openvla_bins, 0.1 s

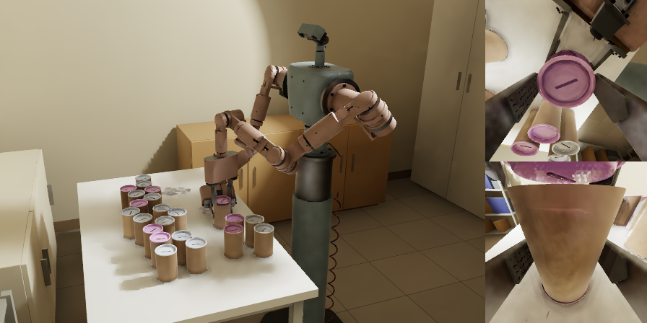R -84 215 1893, 17 50 -85, -99 5 -17, 70. L -82 149 1867, 0 94 34, 76 -23 61, 71. Camera 905, 0 -94 -34

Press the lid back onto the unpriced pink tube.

128 128 128 128 128 128 185 128 130 129 128 128 128 200
